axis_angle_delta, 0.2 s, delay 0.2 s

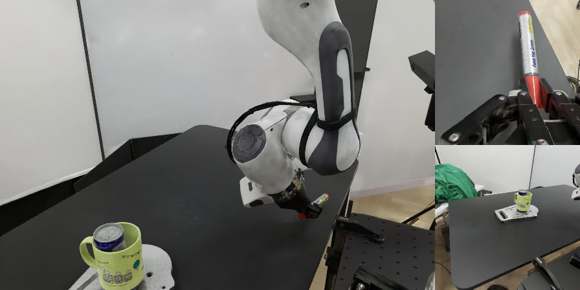R 261 -336 46, -23 -63 -74, -94 34 0, 17. Camera 155 371 540, 40 -82 -42, -90 -44 0

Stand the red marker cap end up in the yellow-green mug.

position: -0.1 -0.1 0.3; rotation: -0.85 0.13 -0.50 0.3; gripper: 0.0
